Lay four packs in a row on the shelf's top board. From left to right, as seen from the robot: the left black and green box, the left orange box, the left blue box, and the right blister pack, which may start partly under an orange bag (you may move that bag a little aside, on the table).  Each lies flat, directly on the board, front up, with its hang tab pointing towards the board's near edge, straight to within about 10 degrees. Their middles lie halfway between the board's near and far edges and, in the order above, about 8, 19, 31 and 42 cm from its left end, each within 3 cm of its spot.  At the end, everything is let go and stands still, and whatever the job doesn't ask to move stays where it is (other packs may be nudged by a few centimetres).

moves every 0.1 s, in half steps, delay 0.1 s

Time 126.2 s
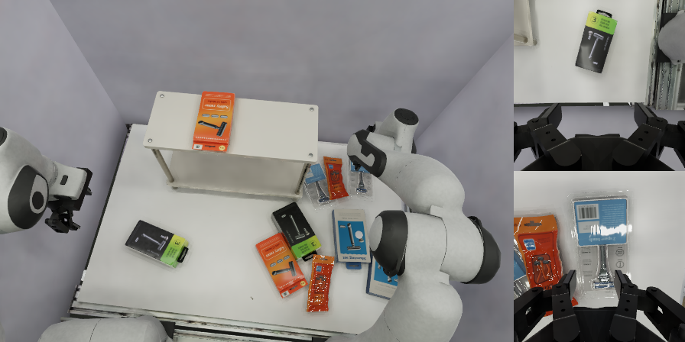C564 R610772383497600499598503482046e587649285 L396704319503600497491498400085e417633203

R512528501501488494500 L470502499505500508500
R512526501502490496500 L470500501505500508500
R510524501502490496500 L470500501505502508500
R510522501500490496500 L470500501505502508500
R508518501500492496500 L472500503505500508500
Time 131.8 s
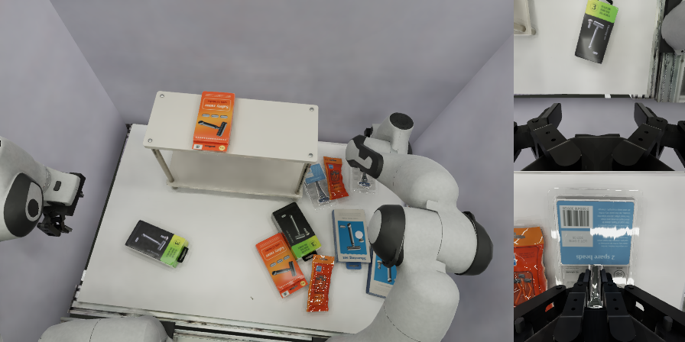C564 R613780388501600502599500488010e589654290 L390704318500600500491500400085e418635201

R495474476
R493486475
R493488475
R496488478
R496486484
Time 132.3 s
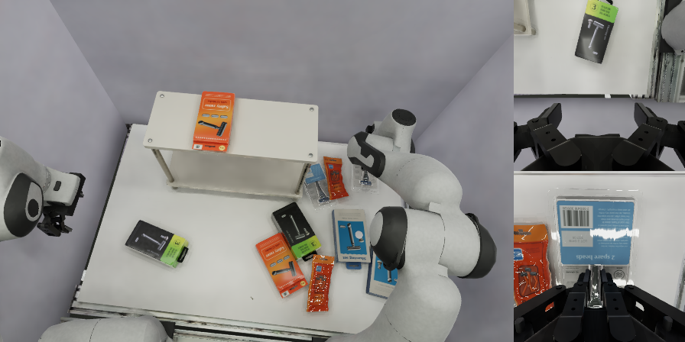C564 R613776387500600500599500487010e588652288 L390704318500600500491500400085e418635201

R499488488
R499492494
hold
hold
R500504502
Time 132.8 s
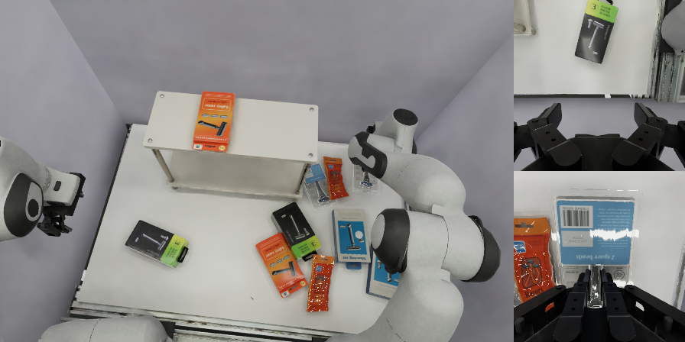C564 R613774385500600500599500488010e588650286 L390704318500600500491500400085e418635201

R500504502
R500504504
R500504504
R500502504
R500502504
R500502504
R500502504
R502502504
R502502504
R502502504
R502502504
R502502504
R502502504
R490474503
R476446501
R459404496
R446370488
R437346479498498500490
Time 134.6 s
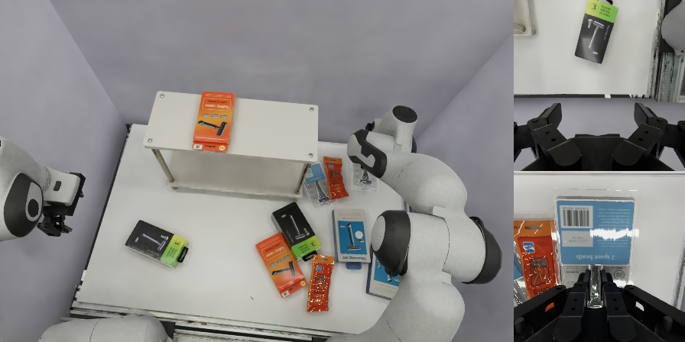C564 R610768386500600501599500487010e587648284 L390704318500600500491500400085e418635201

R433338473
R432340467
R434346465
R435352463498498500490
R438356465
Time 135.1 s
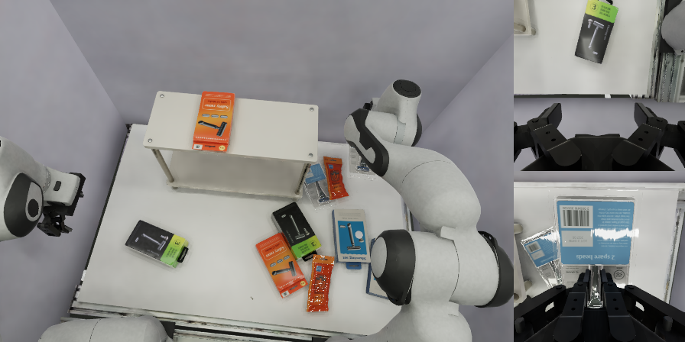C564 R598740385500600501599500488010e582638273 L390704318500600500491500400085e418635201

R438356469
R436354471496498500490
R435354475
R433354477
R426368482498496500490
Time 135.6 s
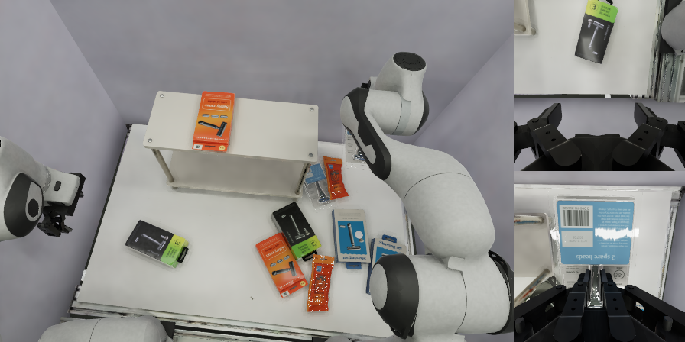C564 R587713382500600501599500489010e577631263 L390704318500600500491500400085e418635201

R420380485
R414410487
R414432489
R413456494
R411472496
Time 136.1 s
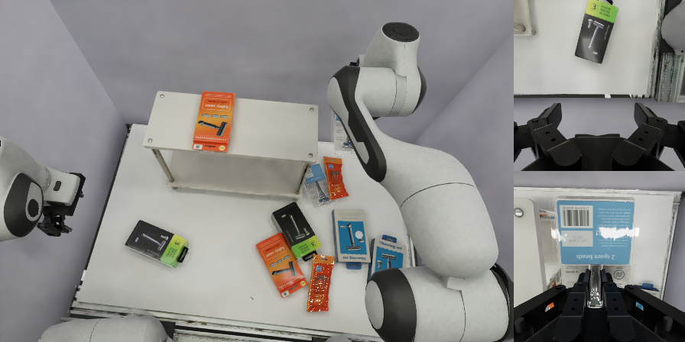C564 R573694381500600502600500490010e574630259 L390704318500600500491500400085e418635201

R409484498
R406494502
R406500504
R406504508
R406506508
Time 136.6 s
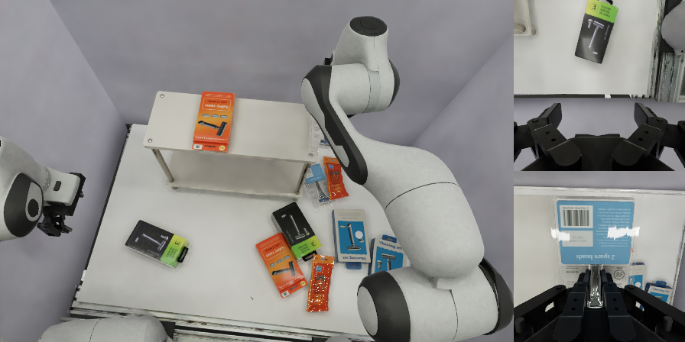C564 R556692381500600502600500490010e571630260 L390704318500600500491500400085e418635201

R408506508
R432502506
R444508504
R454512503
R456516503
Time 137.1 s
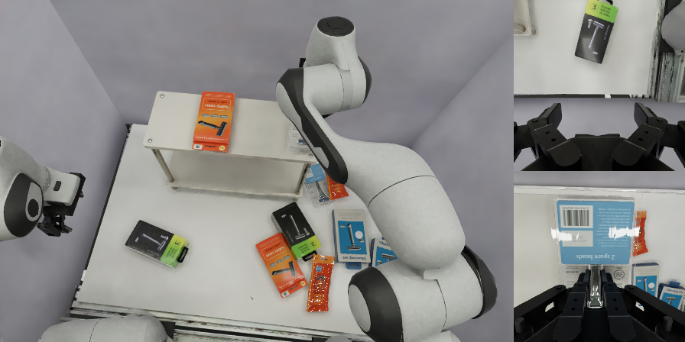C564 R542694382500600502600500490010e568632263 L390704318500600500491500400085e418635201

R462520502
R470522503
R476520505
R481518506
R483514506
